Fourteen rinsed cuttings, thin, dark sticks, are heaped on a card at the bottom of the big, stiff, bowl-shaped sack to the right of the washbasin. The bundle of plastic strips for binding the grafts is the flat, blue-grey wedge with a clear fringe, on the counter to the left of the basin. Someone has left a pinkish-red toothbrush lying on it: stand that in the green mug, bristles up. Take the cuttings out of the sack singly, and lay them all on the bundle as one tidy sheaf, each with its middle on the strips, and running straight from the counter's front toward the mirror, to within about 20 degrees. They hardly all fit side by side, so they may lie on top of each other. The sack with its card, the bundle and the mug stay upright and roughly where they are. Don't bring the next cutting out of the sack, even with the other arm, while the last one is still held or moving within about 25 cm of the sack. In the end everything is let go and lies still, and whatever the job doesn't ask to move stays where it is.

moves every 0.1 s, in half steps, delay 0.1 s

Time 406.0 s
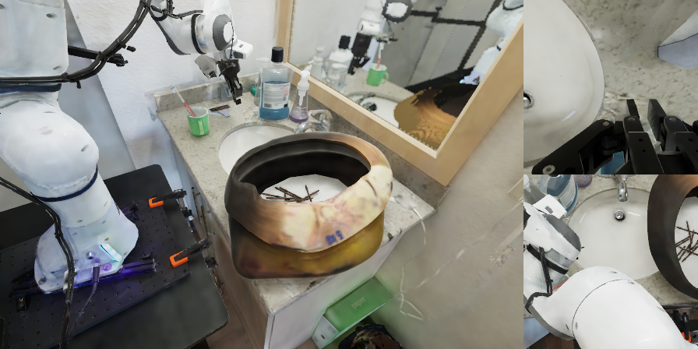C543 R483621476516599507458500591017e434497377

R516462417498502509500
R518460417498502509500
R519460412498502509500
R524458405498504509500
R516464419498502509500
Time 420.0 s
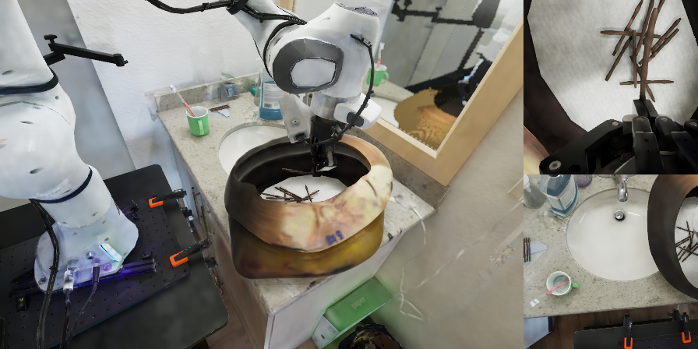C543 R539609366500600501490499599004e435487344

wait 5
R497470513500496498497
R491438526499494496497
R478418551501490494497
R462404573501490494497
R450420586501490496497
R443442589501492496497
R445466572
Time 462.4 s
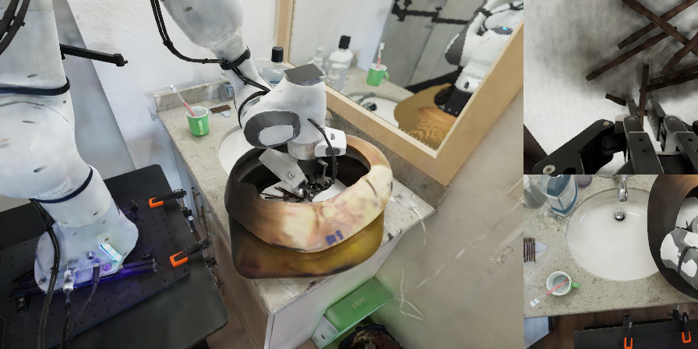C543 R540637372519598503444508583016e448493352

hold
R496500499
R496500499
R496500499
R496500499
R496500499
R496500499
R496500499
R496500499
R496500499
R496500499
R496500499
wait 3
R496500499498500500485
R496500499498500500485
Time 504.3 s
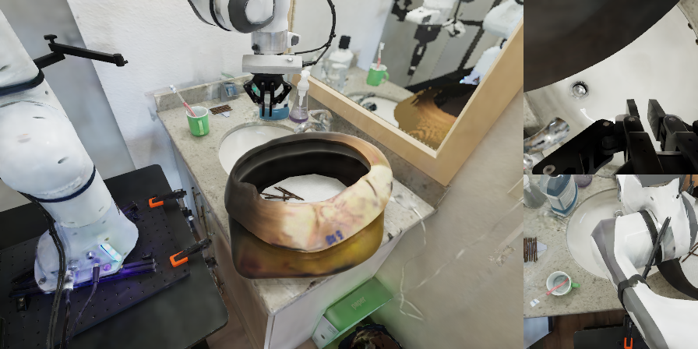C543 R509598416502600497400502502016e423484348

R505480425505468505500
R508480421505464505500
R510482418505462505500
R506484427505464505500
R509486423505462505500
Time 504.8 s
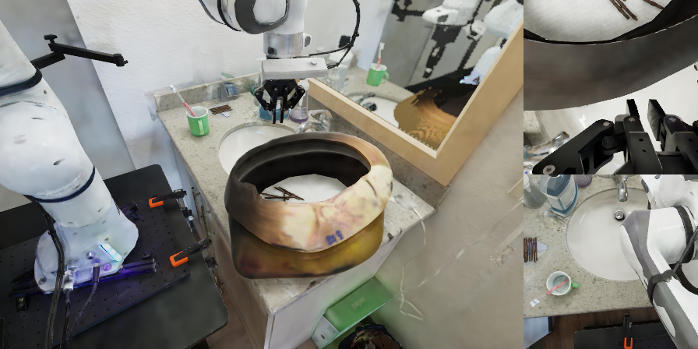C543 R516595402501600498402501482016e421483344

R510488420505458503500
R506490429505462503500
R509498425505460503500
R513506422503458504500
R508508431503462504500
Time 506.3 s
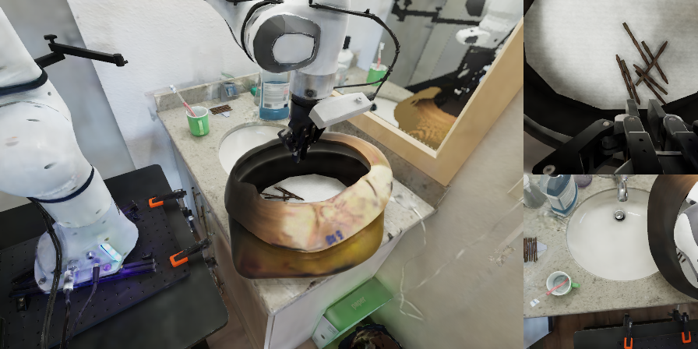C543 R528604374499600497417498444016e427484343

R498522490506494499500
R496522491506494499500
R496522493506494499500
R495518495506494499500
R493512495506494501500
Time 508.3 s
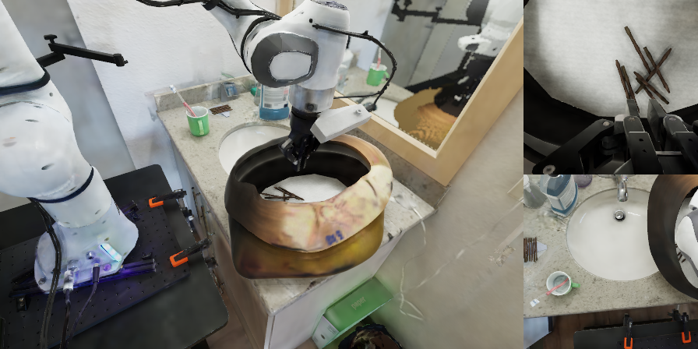C543 R528609372500600500419500441016e429485343

hold
R513528495500486500500
R527554490500470500500
R529554490500472500500
R538572486498466500506
R548584486498460500506
R545570491498466500500
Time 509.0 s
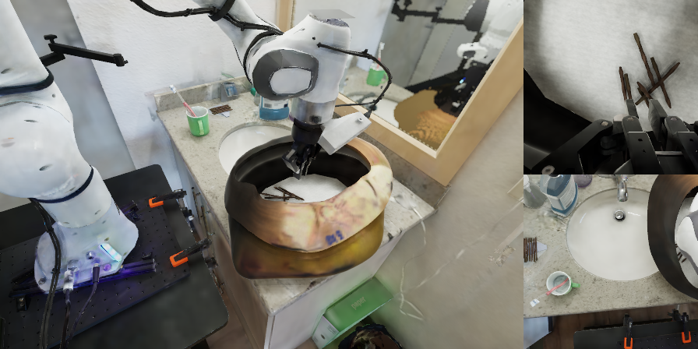C543 R530615370500600501430501429020e433486345

R544574493498476500500
R539570500498482500500
R535568503498486500500
R533564503498488500500
R529546502498492500500
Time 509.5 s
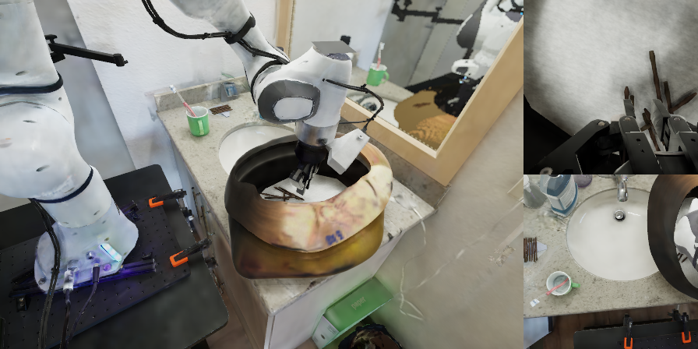C543 R533627368500600501440501420022e441490349

R527540503
R525534503
R521534504
R521534504
R519530504
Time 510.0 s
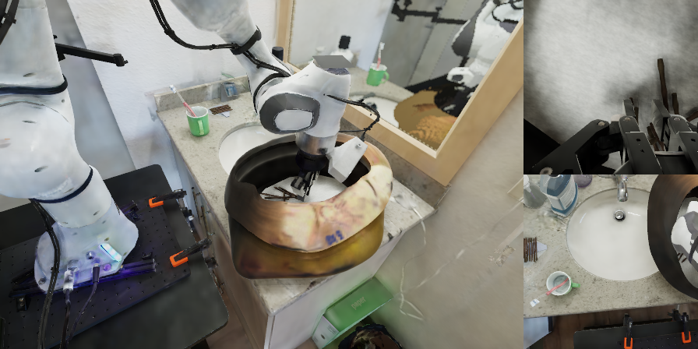C543 R534633368500600500442500419022e446492351

R519528502
R519528502
R519526502
R519526502
R519522504
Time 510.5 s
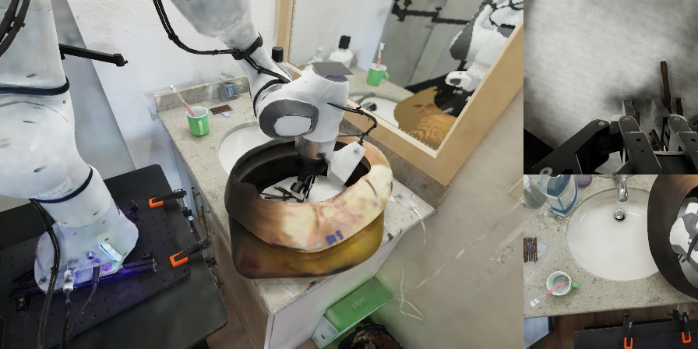C543 R534635368500600500442500418022e447493352

R519518504
R519516504
R519514504
R519514504
R517512503
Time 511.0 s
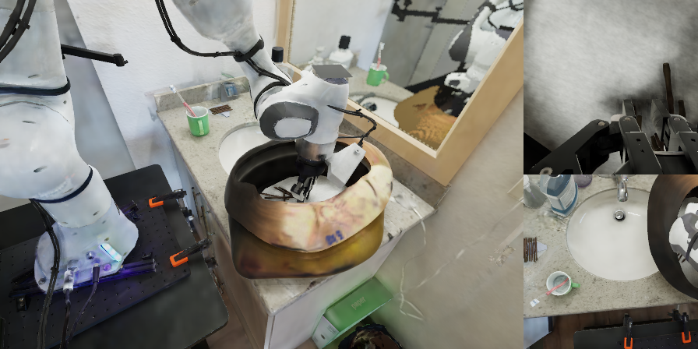C543 R535637368500600500442500418022e449494352

R511510502
R506506501
hold
hold
R496502499
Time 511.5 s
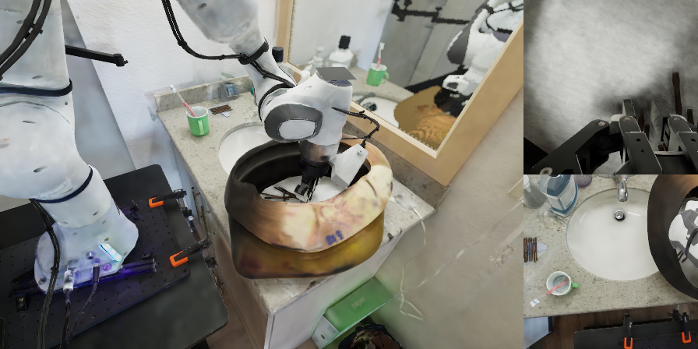C543 R537638369500600500443500418022e451495353

R496502499
R496502499500500500478
R496502499500500500478
R496502499500500500482
R495502497500500502492
R495502497
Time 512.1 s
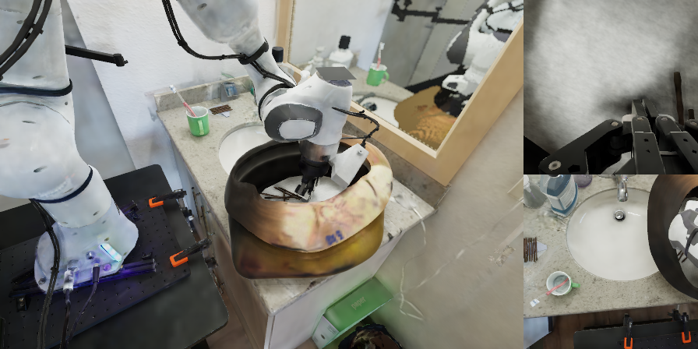C543 R537638369500600500443500418005e451495353

R495502497
R495502497
R495502497
R495502497
R495502497
R495502497
R495474497
R495446497
R490412492498508500496
R487378488498514498496
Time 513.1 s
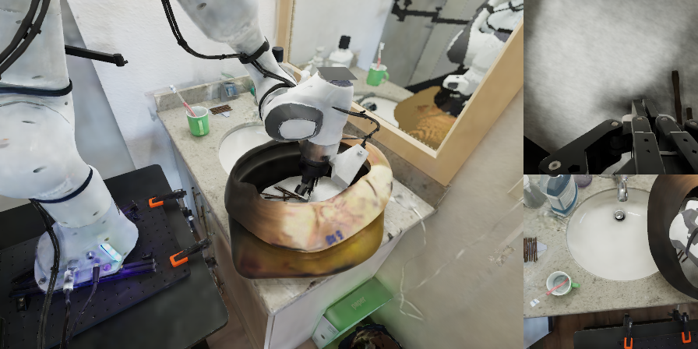C543 R537637369499600501443500418005e449494352

R479362478498530498496
R467360468498544498496
R458370464497550496496
R449382461495552497496
R454416473495538497496
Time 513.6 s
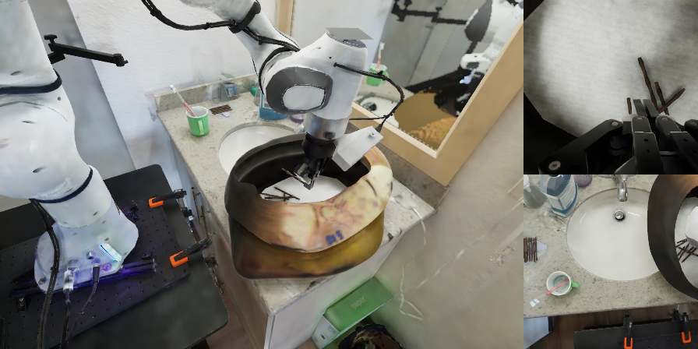C543 R535618365498600501427500431005e439488346

R464444485497524496496
R474468493497512496496
R482480493495508497496
R487484495495506497496
R491482494495504497496
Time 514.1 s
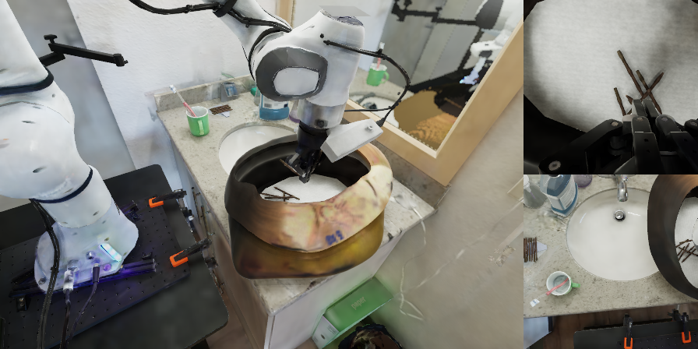C543 R531611363499600502420500440005e431485342

R491482498
R493484497
R494488499
R496494499
hold
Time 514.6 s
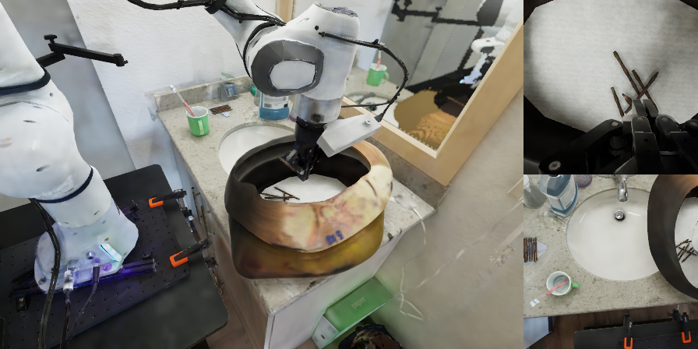C543 R530609362500600500419500441005e428485341

hold
R502504500
R504504499
R504504499
R504504499
R504504499
R504504499
R504504499
R504504499
R504502501
R504502501
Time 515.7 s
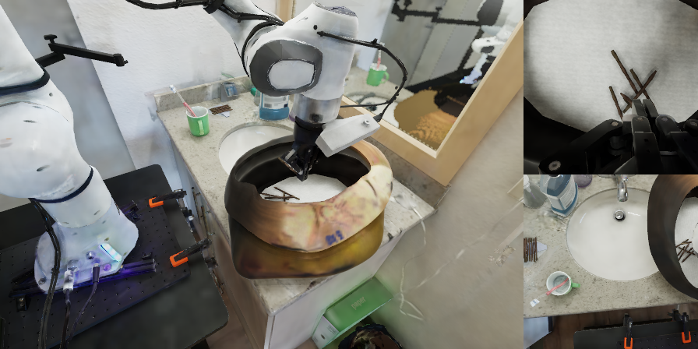C543 R529609362500600500419500441005e428484341

R506500501
R506498501
R506498501
R506498501
R504498501
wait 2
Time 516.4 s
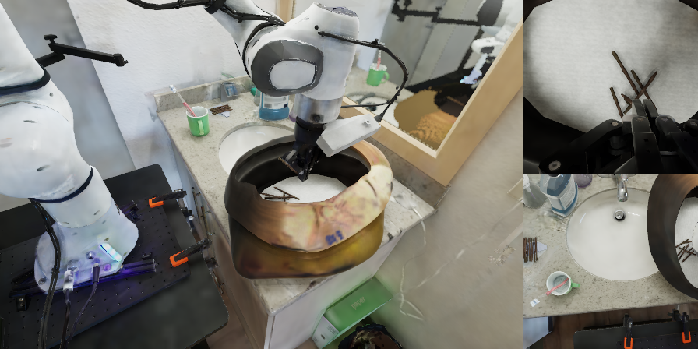C543 R530609362500600500419500441005e428485341

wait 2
R508466488500512500496
R515432474500524500496
R505414487500536500496
R489406504500544500496
R462430536500542500496
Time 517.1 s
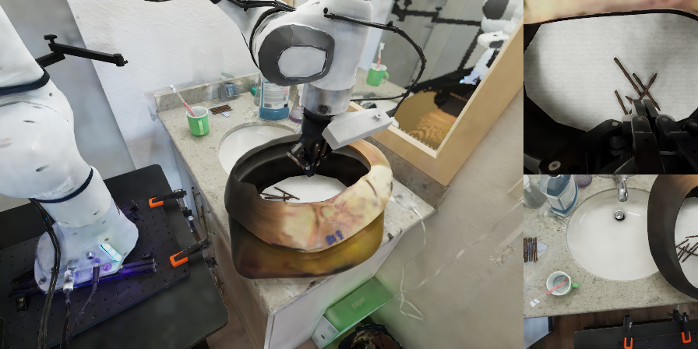C543 R533602361500600500413500450005e427484340

R445456562500538500496
R435478581498532500496
R441492561498522500496
R438498557498522500496
R436498558500526500496
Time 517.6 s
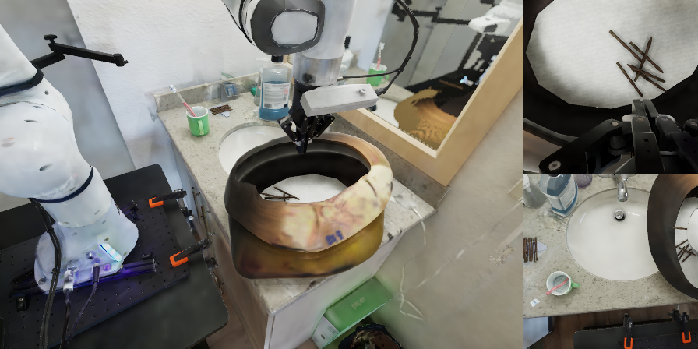C543 R527595372500600500405500468005e422483339

R436496558500526500496
R432496567500526500496
R429496572500528500496
R435498562500526500496
R434500565500526500496
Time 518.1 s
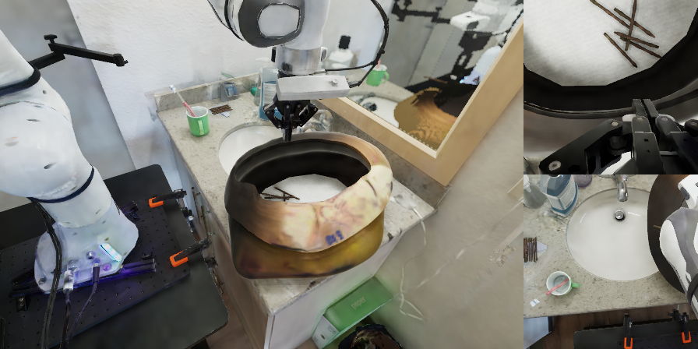C543 R519596385499600499402499482005e419483340

R432502565502528500496
R436502558502526500496
R436504564502528500496
R434508568504530497496
R439508563504526497496
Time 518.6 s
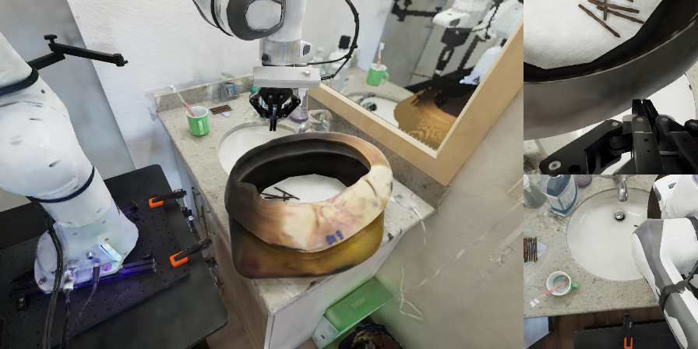C543 R511597397499600497400499497005e418483342

R438512568504528499496
R439514570504530499496
R446514564506528499496
R447520568506528499496
R445526572506530499496
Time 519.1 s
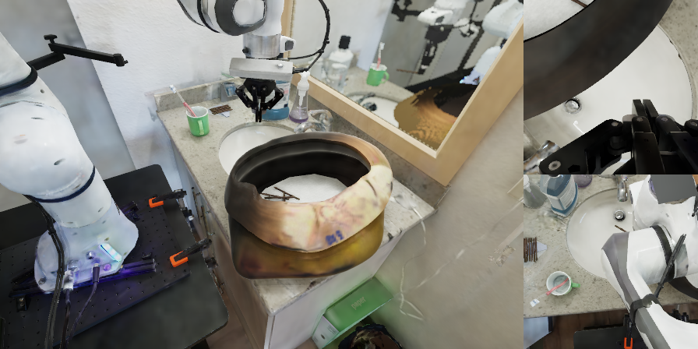C543 R502598410500600497401500511005e417483344

R450528565504526501496
R447530570504528501496
R448532574504530501496
R448532576504530501496
R445532581504532501496
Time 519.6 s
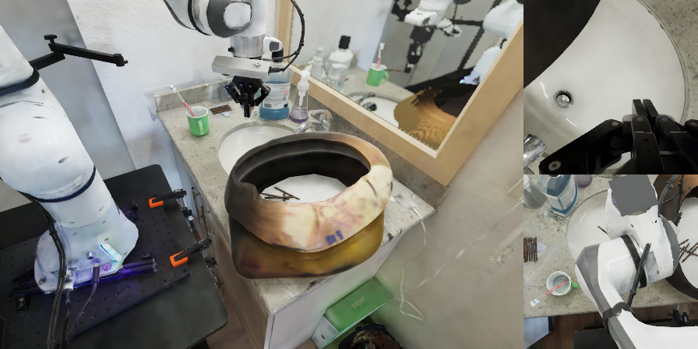C543 R494603422500600498403501526005e418483347

R446532585502532502496
R447532588502534502496
R461524571502526502496
R461526571502526502496
R462526573502528502496
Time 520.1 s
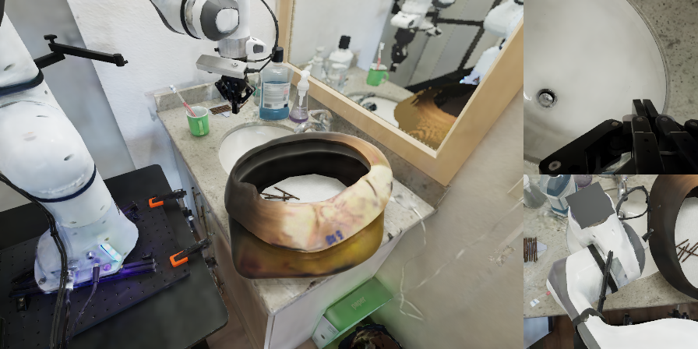C543 R484608436500600498409500541005e421485353

R455528581502530500496
R463524567502526500496
R463526569502526500496
R463528571500526500496
R459530578500528498496
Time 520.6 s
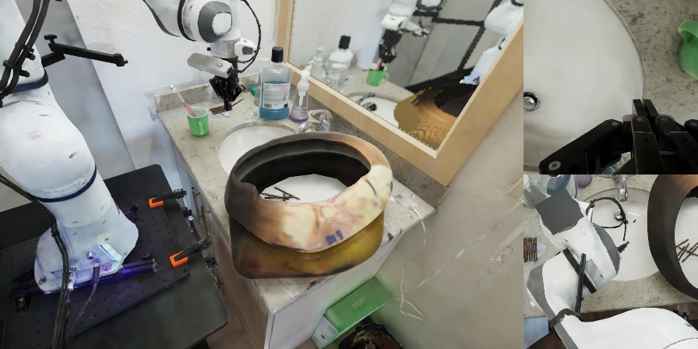C543 R476612448498600499416499555005e424487360

R467524566500524498496
R465526568500524498496
R463528571500526498496
R459530580500530498496
R467526566500524498496
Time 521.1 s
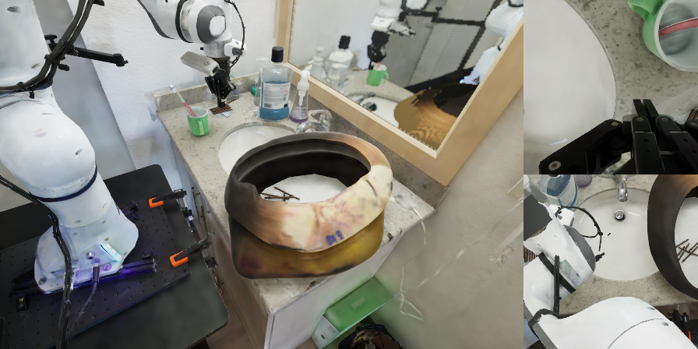C543 R469616460498600499425500567005e428490367

R465528568500524498496
R464528573502526498496
R459530580502528498496
R465524566500524500496
R465528568500524500496
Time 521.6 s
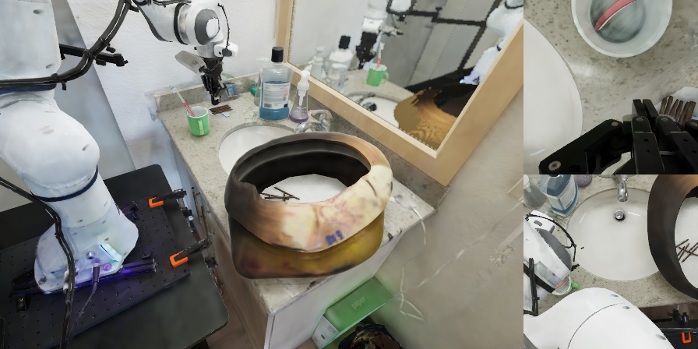C543 R461621472498600499436500577005e430494376

R467530568500524498496
R467530566500524498496
R472526555500520498496
R484532540500516498496
R495534526500512498496
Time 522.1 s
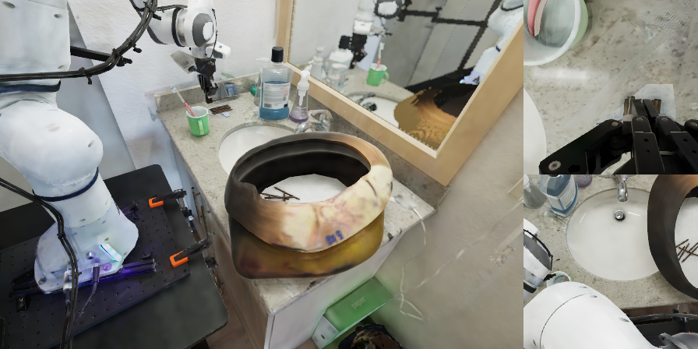C543 R454626484498600500446499584005e431499384

R500536518500508498496
R501532514500506498496
R499528515500506498496
R498522513499506496496
R498520513501506496496
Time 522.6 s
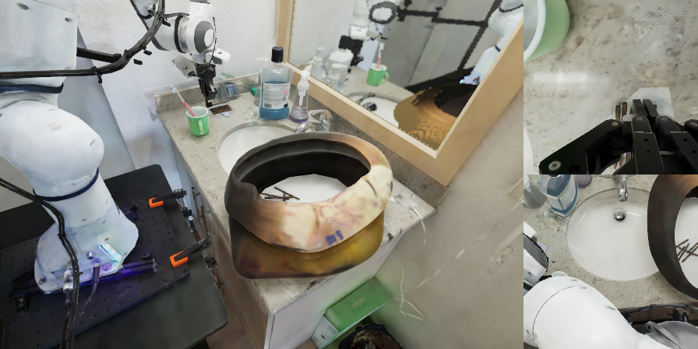C543 R453631486497600499448499586005e432503388

R498520513
R498520511
R500514508
R499508506
R501504506
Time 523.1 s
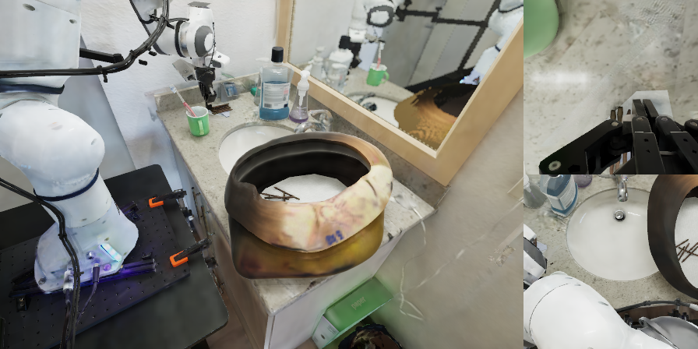C543 R453635487497600499449500586005e433505390

R501502504
hold
hold
hold
hold
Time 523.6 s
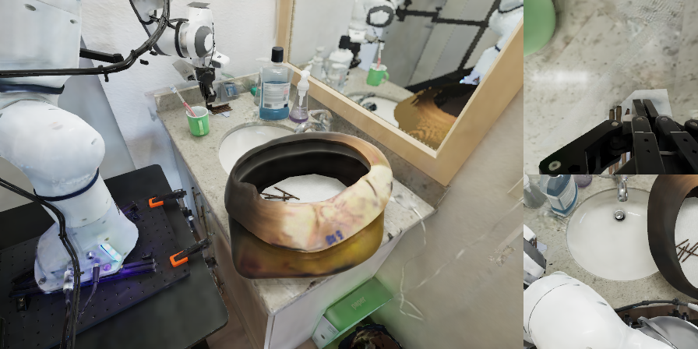C543 R453635488498600499450500587005e432505390

hold
hold
hold
hold
R500500498500500500514
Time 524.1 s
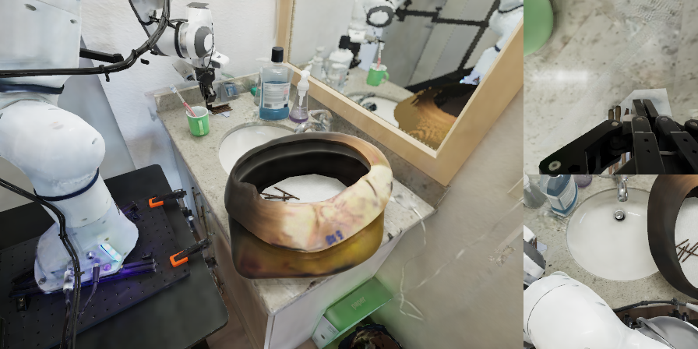C543 R453635488499600499450500587005e432505390

R500500498500500500512
R500500498500500500510
hold
hold
hold
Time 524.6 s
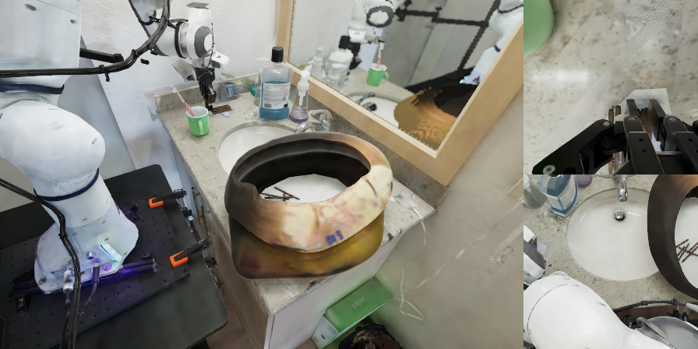C543 R453635488499600499450500587016e432505390

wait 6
R501464496
R503430493
R513402475498492500500
R521386453498486502500
R532400428496476503500
R534424407497470505500
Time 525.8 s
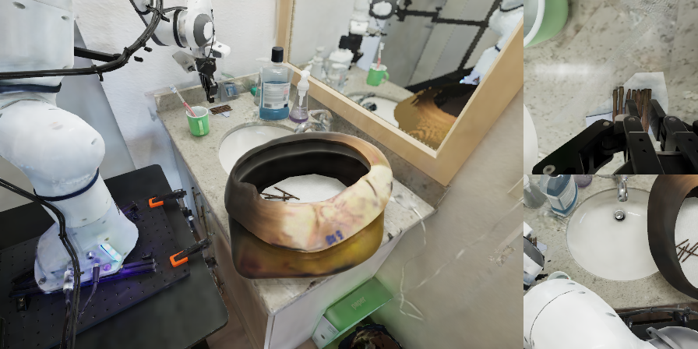C543 R456625487501600500448501585016e431501386

R527446403497470507500
R522460400498468509500
R520462400498466509500
R521460402500464508500
R511464422500472508500
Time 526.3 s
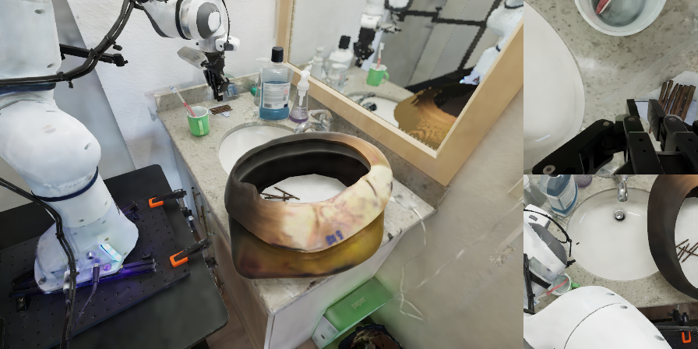C543 R466617472502600499434502575016e429493375

R511464422502470508500
R515464422502468508500
R521462412501466506500
R514466428501472506500
R515464425501472506500
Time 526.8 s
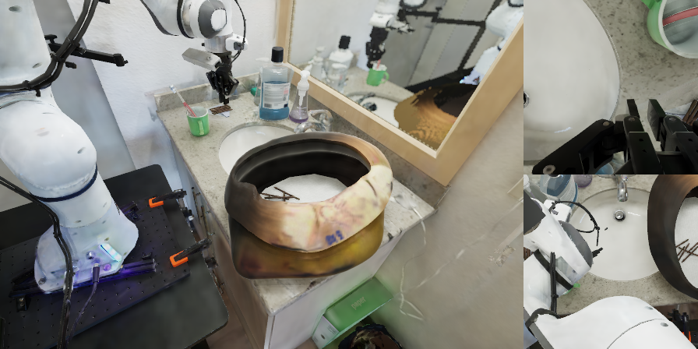C543 R473613459502600498422502562016e427489366

R517464423501470506500
R525462413501466506500
R518466427501472506500
R517464425502472508500
R517462423502470508500
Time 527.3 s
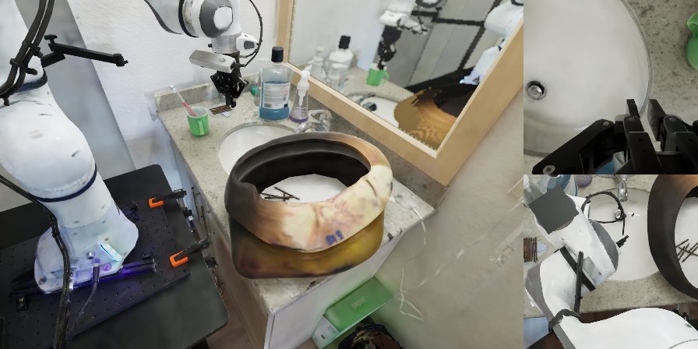C543 R480609447502600498413503549016e424486358

R522460416502466508500
R515466432501472506500
R516464429501472506500
R516464427501470506500
R522462420504466507500
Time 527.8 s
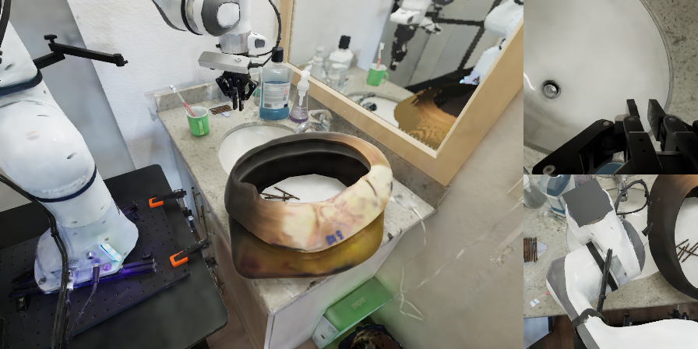C543 R487604434502600498406503534016e420484352

R515466434504472507500
R517466431504472507500
R517466431503468505500
R515468436503470505500
R520466429503468505500
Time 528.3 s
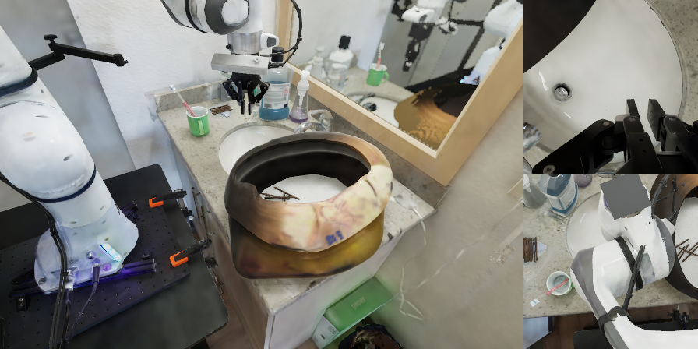C543 R494600422502600498402502518016e417483346

R523466424503464505500
R519468433503468505500
R522470428503464505500
R526470425503462504500
R521472432503464504500
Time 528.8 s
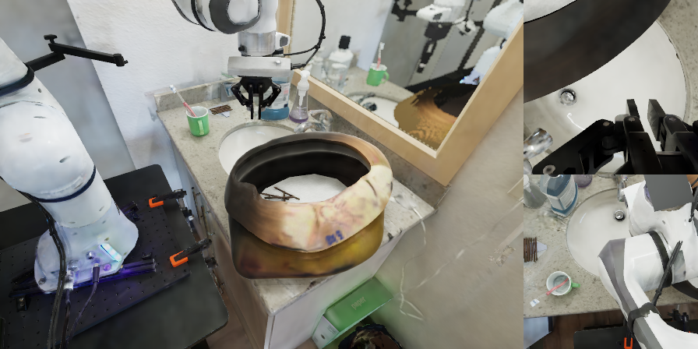C543 R501597409501600498400501500016e415483342

R526474427501462504500
R527474423500458502500
R524476430500462502500
R528478425500458502500
R531480422500454502500
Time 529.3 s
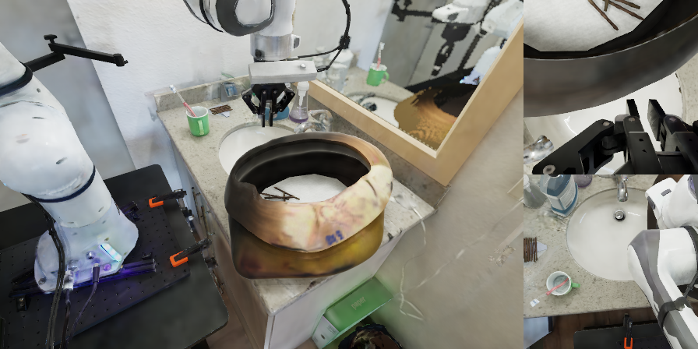C543 R509594396501600499402500479016e414482338

R525482434500458502500
R527490431500458502500
R530498429500456502500
R527500441500462502500
R527520443502466502500
